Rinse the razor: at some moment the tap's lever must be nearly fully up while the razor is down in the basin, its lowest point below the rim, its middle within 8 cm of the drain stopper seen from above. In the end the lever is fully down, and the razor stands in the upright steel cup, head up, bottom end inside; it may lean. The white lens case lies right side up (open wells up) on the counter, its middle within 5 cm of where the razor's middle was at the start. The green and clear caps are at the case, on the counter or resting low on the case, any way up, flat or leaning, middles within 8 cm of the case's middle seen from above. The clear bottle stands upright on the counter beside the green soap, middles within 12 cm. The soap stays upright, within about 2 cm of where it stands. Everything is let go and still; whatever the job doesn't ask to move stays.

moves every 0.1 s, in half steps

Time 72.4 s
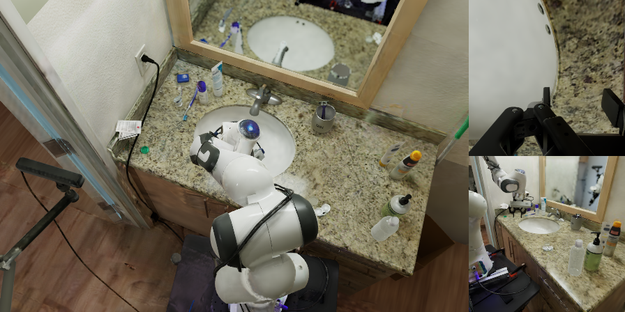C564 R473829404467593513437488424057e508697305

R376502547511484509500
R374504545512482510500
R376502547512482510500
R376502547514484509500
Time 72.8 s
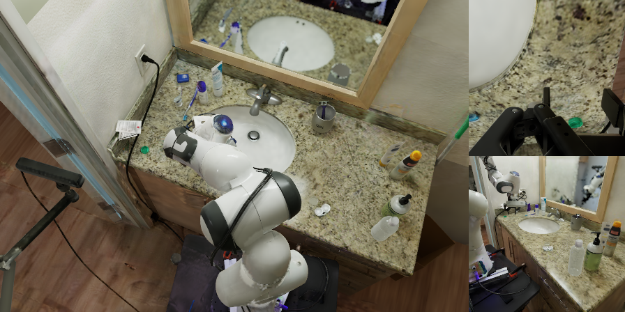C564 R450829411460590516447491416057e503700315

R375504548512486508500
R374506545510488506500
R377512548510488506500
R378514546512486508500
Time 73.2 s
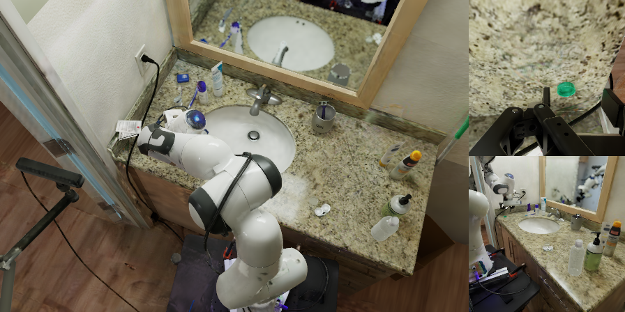C564 R424830420454587518456495410057e495706327

R404524536510486506500
R429532530508490505500
R469522518505496503500
R489506507
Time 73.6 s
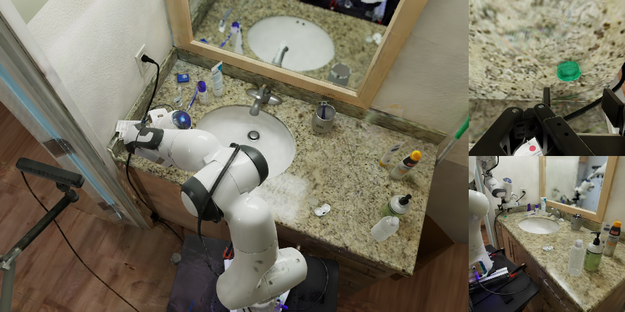C564 R408835426449584520463500407057e489713337

R503496499
hold
hold
hold
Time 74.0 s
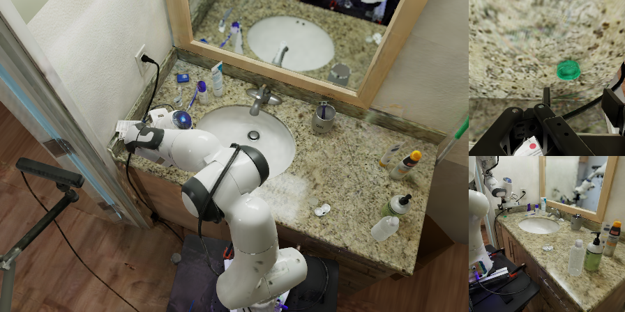C564 R409835426449584520463500407057e489713336

hold
hold
hold
hold
R489520507496500488500
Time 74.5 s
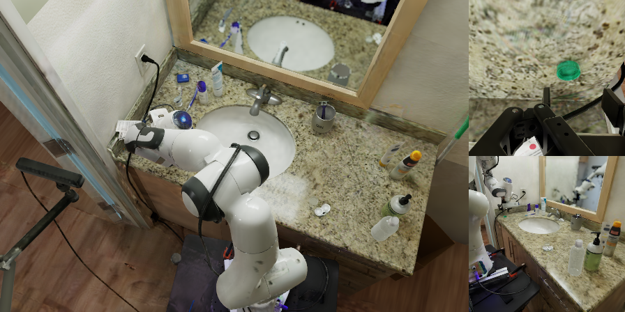C564 R409835426450584519463499407057e488714337

R476540511492500476500
R471552512491500477500
R475548513496500488500
R494532513
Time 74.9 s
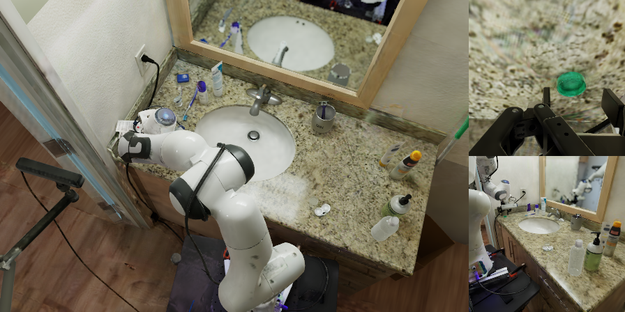C564 R404845428460590515463499407057e481719340

R493522507
R492508502
R497502501
R502500501500502500460
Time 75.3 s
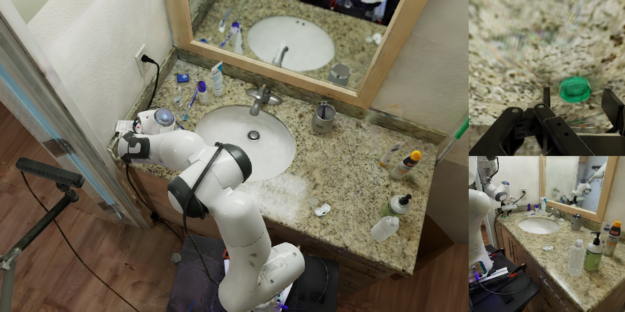C564 R403847428460590515464499407057e479721342

R500500500500502500460
R500500500500500500460
R500500500500500500460
R500500500500500500468
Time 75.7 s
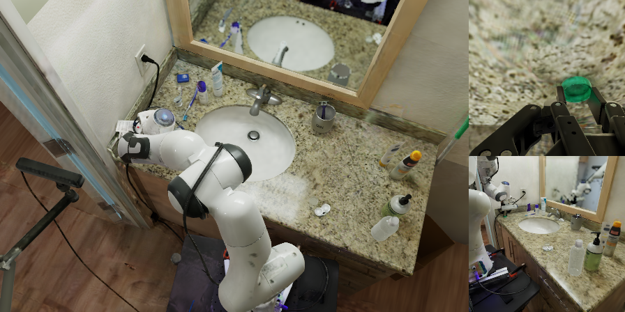C564 R403847428460590515463499407031e480721341

R500500500500500500470
R504478500500500500470
R507458500500500500470
R520444498
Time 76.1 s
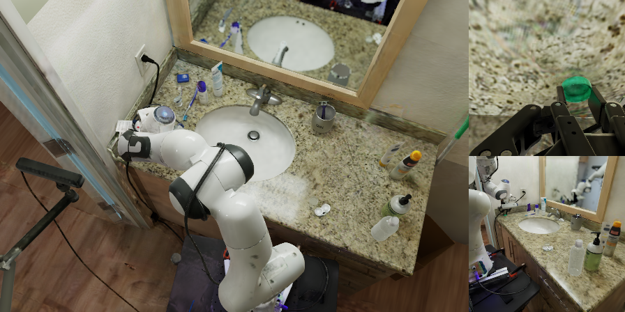C564 R403841429459590516463500407031e481719340

R529450495
R523476498
R507494497
R497504498
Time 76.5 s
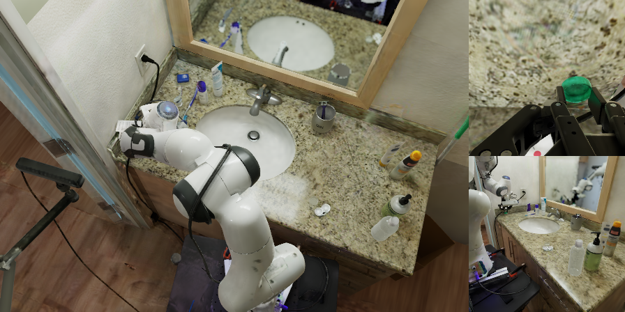C564 R407837428460590515463499407031e484715337

hold
hold
hold
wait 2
R527494487501504498490
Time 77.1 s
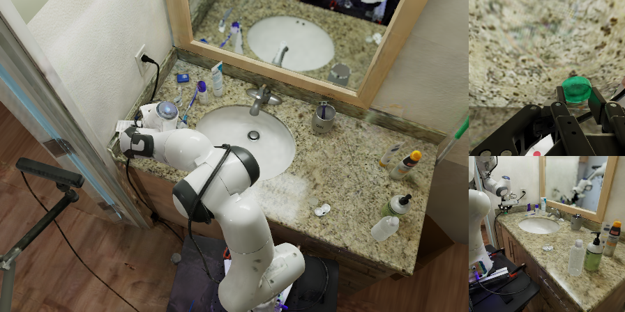C564 R407837428460590515463499407031e485714336

R556488476499508497490
R593478457499512497490
R609474451498514499490
R620480446500514500490
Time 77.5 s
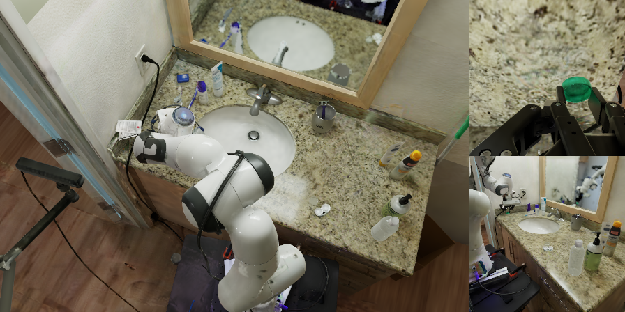C564 R423833422463591518456499410031e491708328

R618484445500514500490
R617486446500514500490
R618488445501514498490
R618490445501514498490
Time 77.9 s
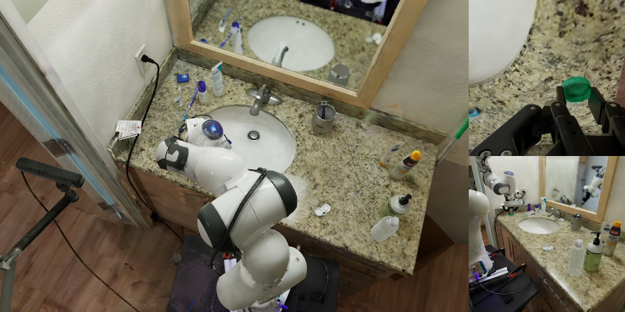C564 R448830411466592521446499416031e501700315

R618492445501514498490
R619492447500514500490
R621492447500516500490
R620492446500514500490
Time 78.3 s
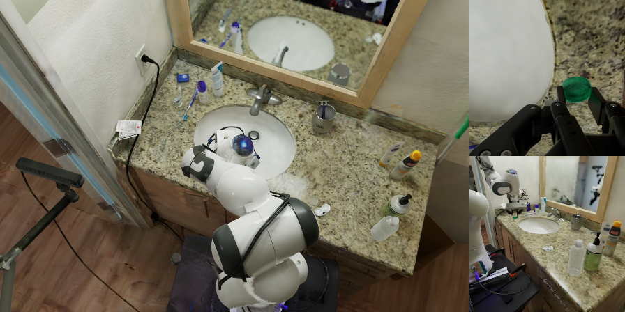C564 R476829399469592525435499424031e510696297

R618490445500514500490
R618490445500514500490
R620492446501514498490
R620492446501514498490
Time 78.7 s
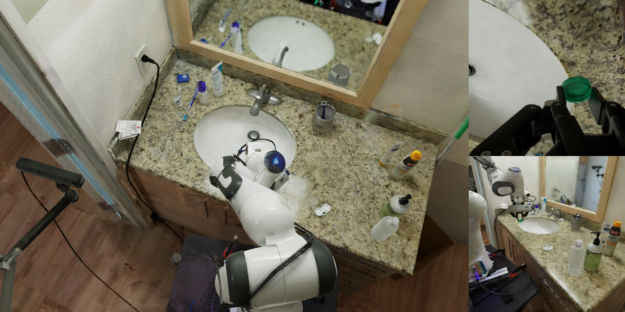C564 R497827390472592528428500431031e515697281

R620492446500514500490
R620492446500514500490
R620492446500514500490
R620494446500514500490
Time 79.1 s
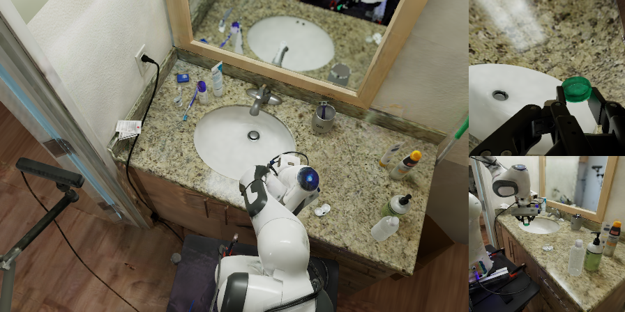C564 R522826379476592532420500440031e513701266

R620492446502512501490
R620492446503512499490
R619492447502514501490e466502502
R619496447502514501490e479492522
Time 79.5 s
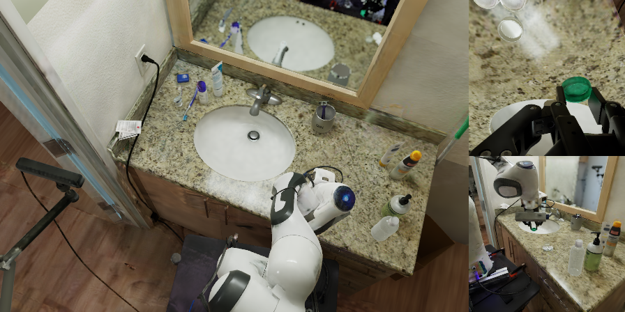C564 R550824367480591536413500450031e507702262

R619502447500512500490
R614526451502514501490
R608544453502518501490
R583574467502510501490
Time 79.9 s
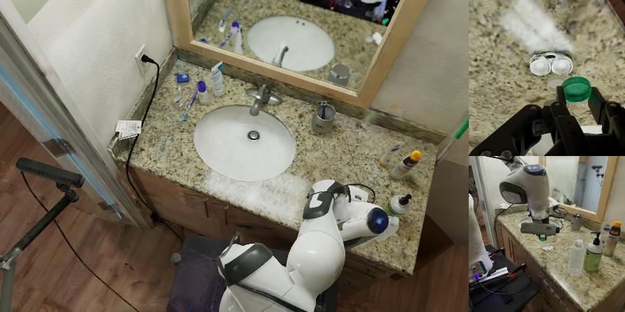C564 R573830356483591539408500460031e513699272

R554586482
R524574499
R513552501
R501528506
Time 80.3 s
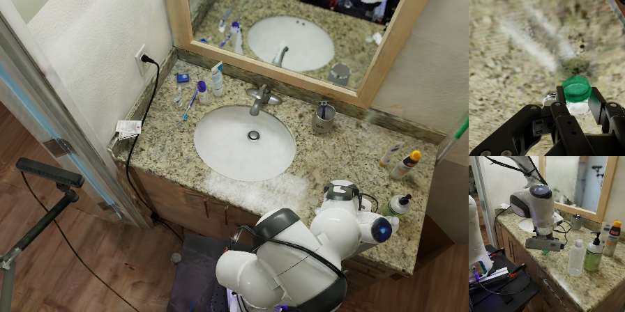C564 R578844355482591539408499460031e525697288

R502524501
R502514501
R502504501
R503498499501502498516
